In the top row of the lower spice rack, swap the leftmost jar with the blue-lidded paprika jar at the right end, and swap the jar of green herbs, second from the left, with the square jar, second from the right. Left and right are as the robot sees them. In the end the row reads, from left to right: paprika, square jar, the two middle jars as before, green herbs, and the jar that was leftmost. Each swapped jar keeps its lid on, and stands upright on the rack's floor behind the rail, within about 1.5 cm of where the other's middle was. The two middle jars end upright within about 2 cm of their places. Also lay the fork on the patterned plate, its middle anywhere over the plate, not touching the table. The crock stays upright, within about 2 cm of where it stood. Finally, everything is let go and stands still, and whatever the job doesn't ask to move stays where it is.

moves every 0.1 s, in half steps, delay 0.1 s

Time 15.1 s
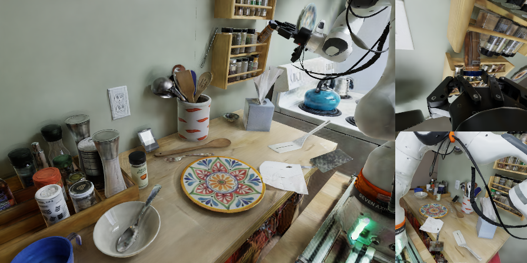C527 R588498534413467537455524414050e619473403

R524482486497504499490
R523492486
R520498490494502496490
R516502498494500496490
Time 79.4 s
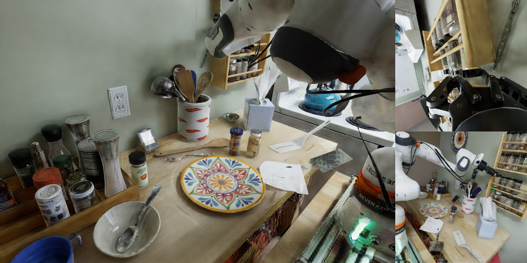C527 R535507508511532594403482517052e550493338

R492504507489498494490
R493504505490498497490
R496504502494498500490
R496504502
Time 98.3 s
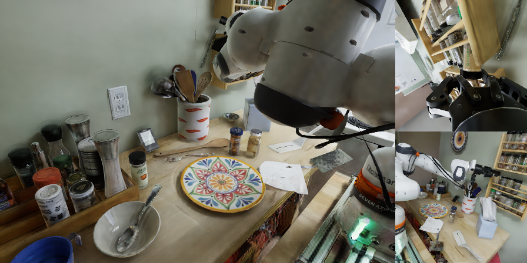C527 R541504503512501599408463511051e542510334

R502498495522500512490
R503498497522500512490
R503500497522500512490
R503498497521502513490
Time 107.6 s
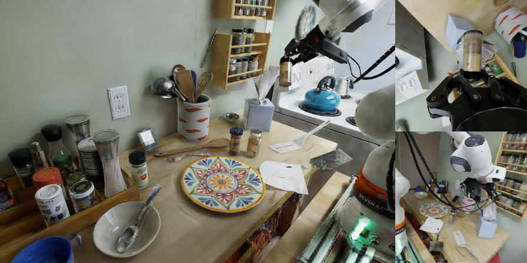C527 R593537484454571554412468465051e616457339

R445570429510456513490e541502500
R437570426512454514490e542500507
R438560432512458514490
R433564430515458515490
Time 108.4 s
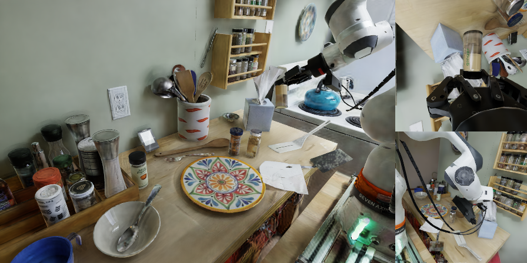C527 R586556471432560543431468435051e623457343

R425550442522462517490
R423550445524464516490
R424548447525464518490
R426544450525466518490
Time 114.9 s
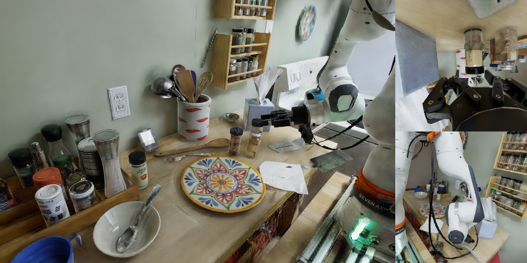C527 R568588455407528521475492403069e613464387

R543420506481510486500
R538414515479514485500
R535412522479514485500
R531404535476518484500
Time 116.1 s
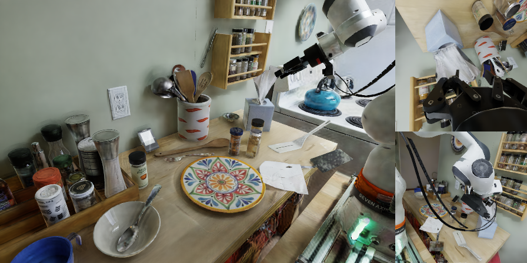C527 R582544478432565534438475426069e623457346

R446412574483530474500
R437418567486532476500
R429424564488534477500
R421430554492534480500
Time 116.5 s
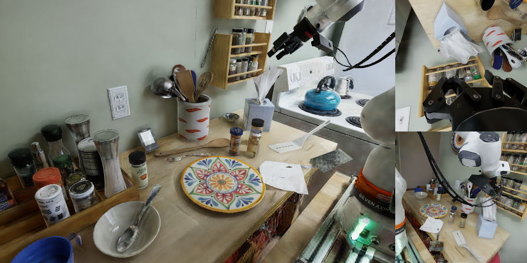C527 R575527487448574542423480439069e619457344

R415438550494534481500
R411448541500536483500
R409456537504536483500
R408466529507536486500
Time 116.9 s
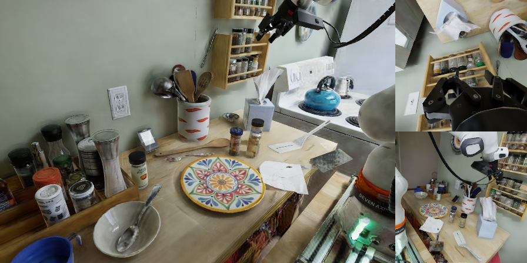C527 R564513492465577553411490455069e613457343

R410474522513536488500
R418482516518534491500
R424488509521534494500
R437496504527534498500
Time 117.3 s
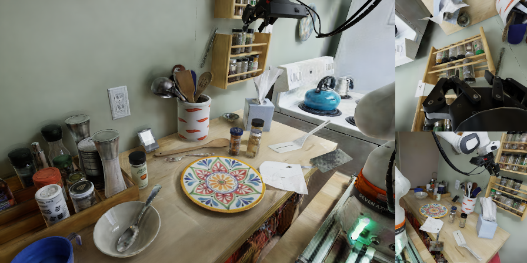C527 R552506494480571567404499472069e606458341

R447500498530534499500
R464510495535532501500
R478516494538532502500
R493520494542530502500e378558444
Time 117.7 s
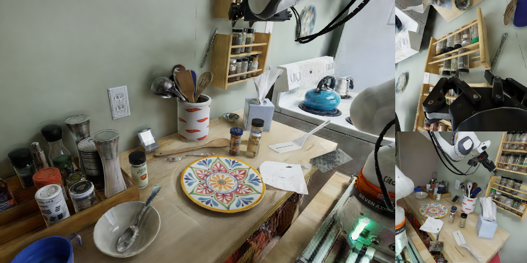C527 R543503494489558581401502485069e596461337

R505520496545530503500e357578442
R513516501545526503500
R517512506545524505500
R518506508540520503500
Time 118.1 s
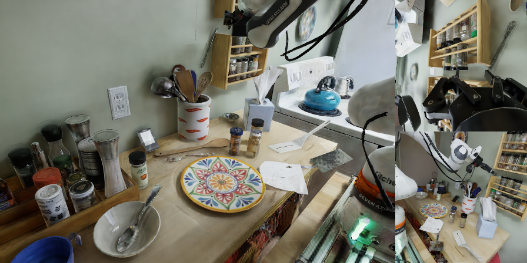C527 R541504494497539592400500496069e579469331

R516500508534516503500
R510494504523512504500
R503488503515508505500
R496486502509506505500
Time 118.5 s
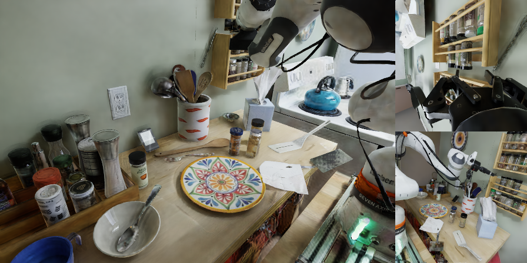C527 R543507495503525597400501503069e563482327

R493486503505502507500
R491490506503502507500
R491492506501500508500
R491494506
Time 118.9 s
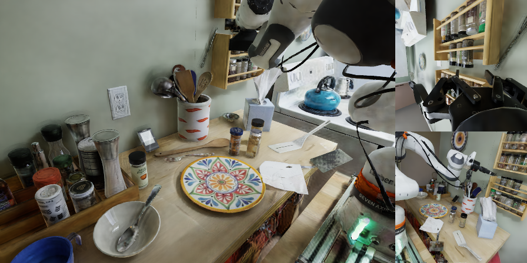C527 R544506494505522597400500505069e560485326

R491496506
R491496506
R493496505
R494498502
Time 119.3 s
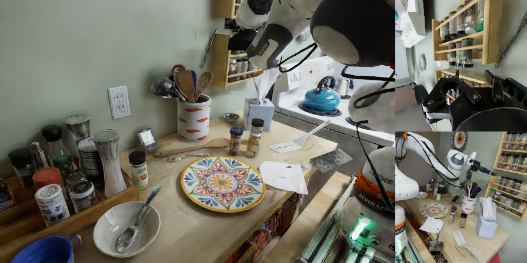C527 R543505495504522598400498505069e560485326

R496498502
hold
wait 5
R502504516
R503506533
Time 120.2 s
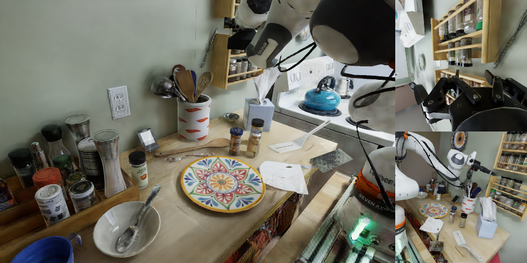C527 R543505495504522598400498504069e560485328

R508508557
R511508575
R510506582
R504504578
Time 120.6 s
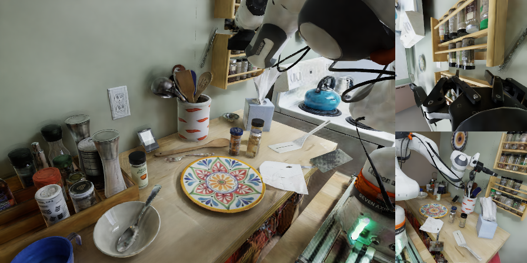C527 R545506502505522597400498505069e558485334

R496502564
R491500551
R488500539
R489500531
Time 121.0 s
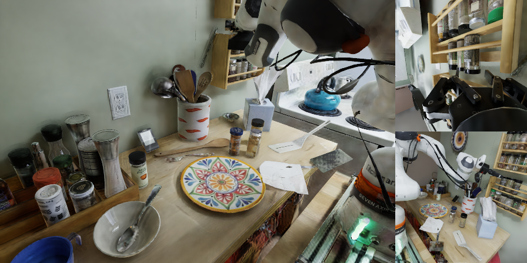C527 R546507513505522597400497506069e556484344

R491500525
R494500522
R494500522
R494500522
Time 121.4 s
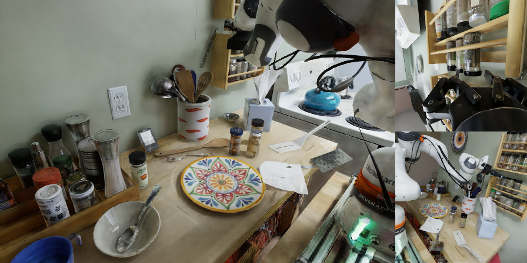C527 R546508516505522597400497506069e555484348

R493500520
R493500516
R495498509
R493498503
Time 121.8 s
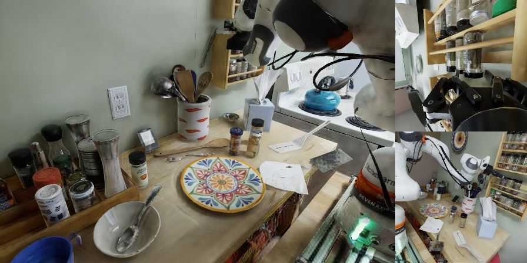C527 R546508518505522597400497506069e555484351

R494498500
R494500500
R494500500
R496500500
hold
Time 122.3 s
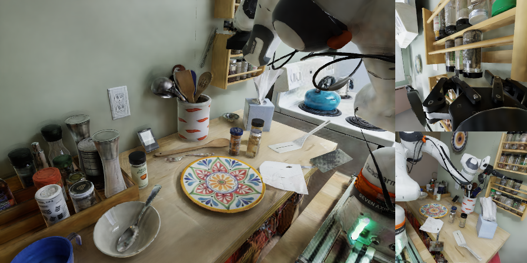C527 R545508518504522597400497505069e555484351

hold
hold
hold
hold
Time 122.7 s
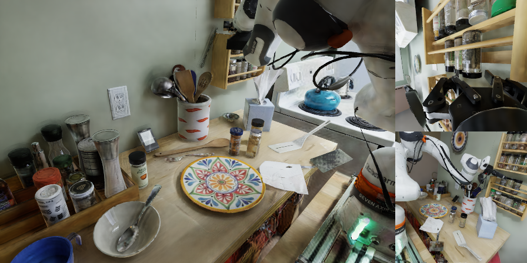C527 R545508519504522597400498504069e555484351

hold
hold
R500500500500502500460
R500500500500502500460
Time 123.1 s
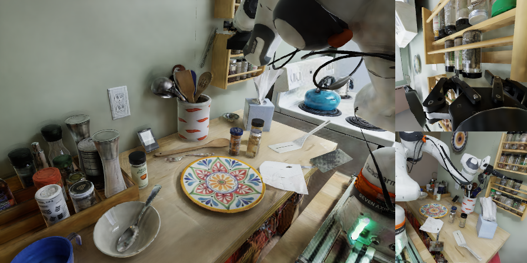C527 R545508519503522597400498504066e555484351

R500500500500502500460
R502500499500502500460
R502500499500502500460
R502500499500502500460
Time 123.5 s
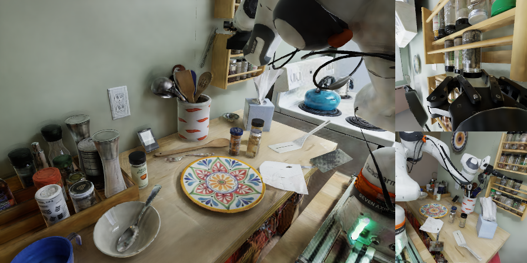C527 R545508519503522597400498504050e555484351

R502500499500502500460
hold
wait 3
R498496496503502501490
R498490494
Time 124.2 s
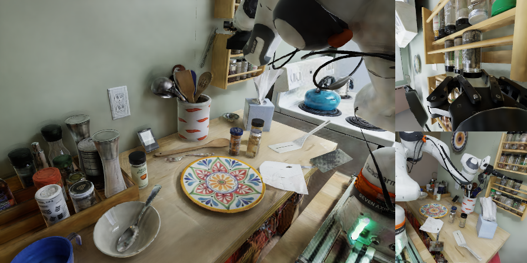C527 R545508519504522597400498504050e555484351

R497488493503500503490
R495486487507500506490
R495482483510500509490
R495480478513502512490
R496480476516502513490
R499480472519500514490
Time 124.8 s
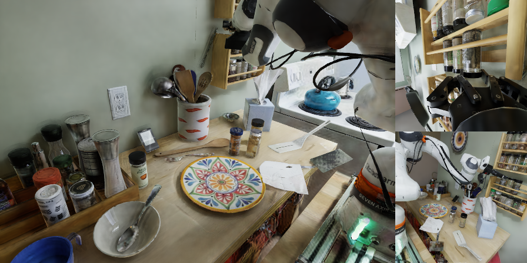C527 R543507518503521598400495504050e554485350

R501480470521500513490
R504480468522500512490
R504480468522500512490
R503478466522500512490
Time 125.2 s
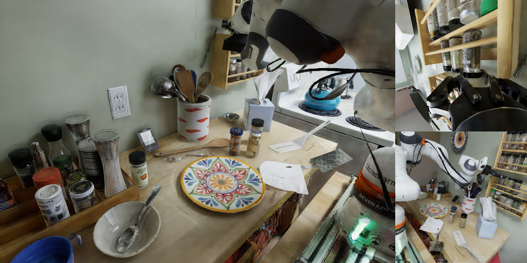C527 R542507516502516599401489504050e551489348

R503478466522500512490
R503478466521500513490
R503480466521500513490
R503480466521500513490
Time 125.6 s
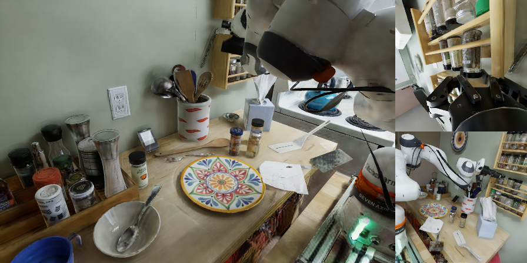C527 R542506513502510599401484504050e547495346

R503480466522500512490
R503482466522500511490
R504484468522500511490
R504486468522500512490
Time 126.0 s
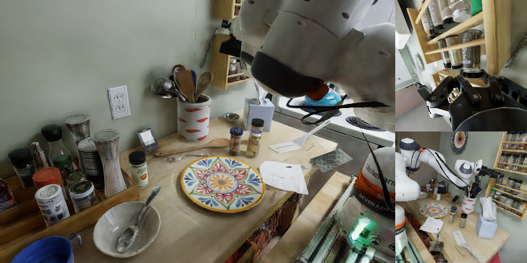C527 R542505511503504600402478504050e544502344

R507486469522500512490
R508484471522500512490
R509484470521500513490
R510484472521500513490
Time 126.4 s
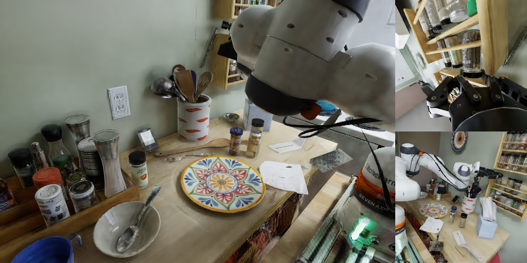C527 R542505509504498600404473503050e541510342

R511484474521500513490
R511484474522500512490
R511482474522500512490
R513482473522500512490
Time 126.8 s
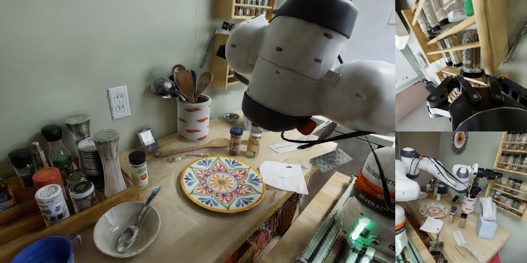C527 R542506507506493600406467503050e539516341

R513480473522502512490
R517478472523502514490
R518476471524504516490
R519474473521506513490
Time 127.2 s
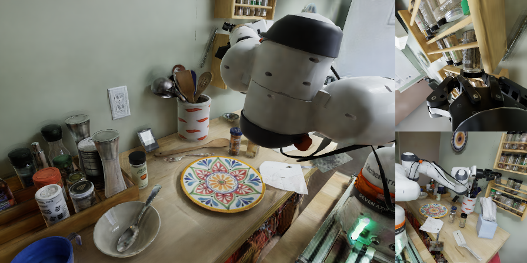C527 R543505506508487599408462502050e537523340

R520470475517508510490
R519468473515508509490
R517466474513506510490
R517462472512504508490
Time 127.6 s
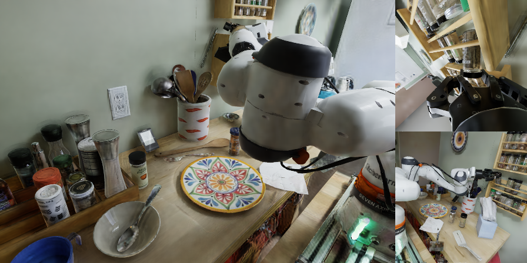C527 R545505505511483598409458503050e537530340

R516458470509504507490
R518456469509504505490
R519456468507504506490
R518462471507504506490
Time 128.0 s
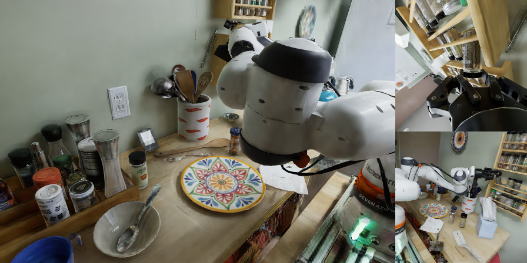C527 R545502504513482598410456504050e537531338

R520464470506504504490
R521466472506504504490
R523466471503504503490
R524464469e507484475
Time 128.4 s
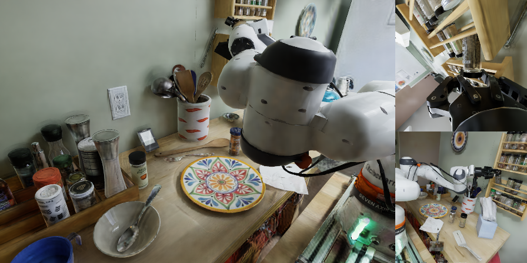C527 R546500502515482597411455505050e537530337

R521468472
R523474471
R525478470500502500490
R527480470497502499490
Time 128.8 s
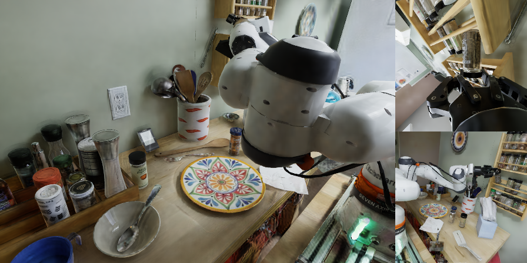C527 R547498501516481597411455506050e537530336

R527480470
R524482473
R520484479
R517486482
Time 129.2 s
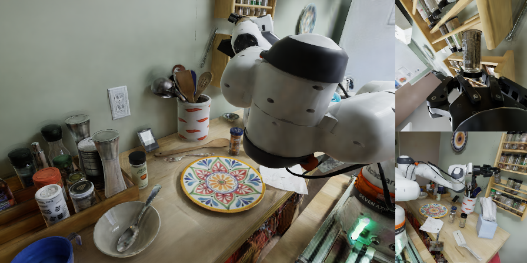C527 R549498499516482597410456507050e538529334

R515484485
R514484486
R514484486
R512486487
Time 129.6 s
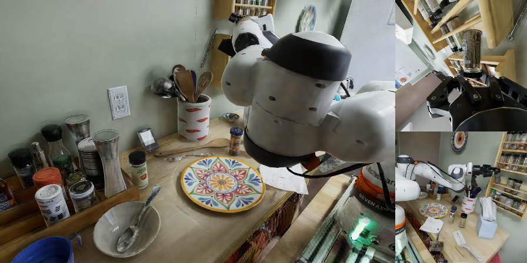C527 R550497498517482597410456507050e538528333

R506492489
R502496495
hold
hold
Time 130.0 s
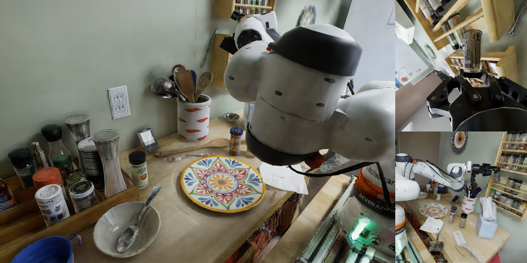C527 R551496496517483597411456508050e539526331

hold
hold
hold
hold
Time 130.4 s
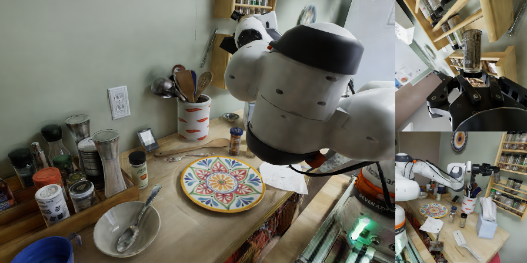C527 R551496496516483597411456507050e539525331

hold
hold
hold
hold
hold
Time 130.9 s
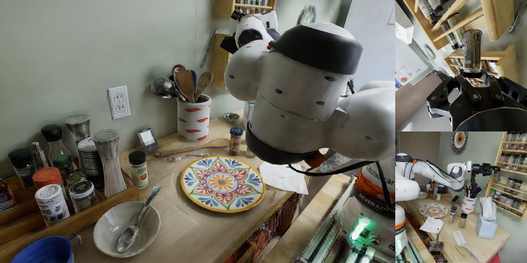C527 R551495496516482597411456507050e539525331

hold
hold
hold
hold
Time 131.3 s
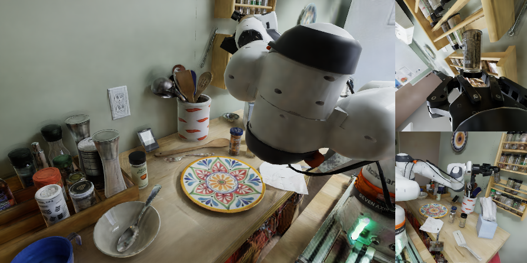C527 R551496497516483597411456507050e539525332

hold
R502496495495500498490
R508494493488502496490
R515492489478504494490
R521490487468504491490
R530492488462504492490
R535496490456502492490
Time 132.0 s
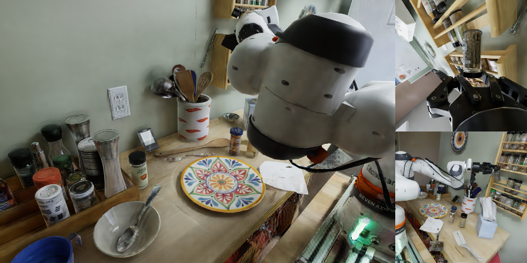C527 R552493496517485597409461510050e541520330

R540502497454500493490
R542508502451498492490
R542510509451494492490
R542510513451492492490
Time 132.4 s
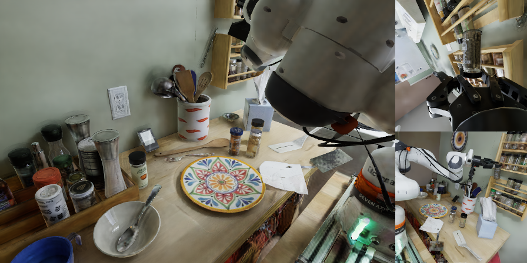C527 R557487494519499598407468517050e548503325

R544502523446488490490
R547496530441486487490
R550488544438480486490
R553486556436474485490
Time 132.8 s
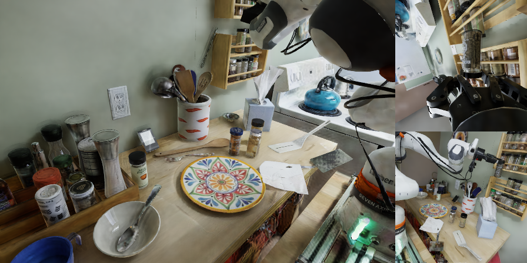C527 R565482495518516597405477521050e563484325

R555488572436466485490
R554492584436460487490
R548498591443454487490
R540504594448452489490
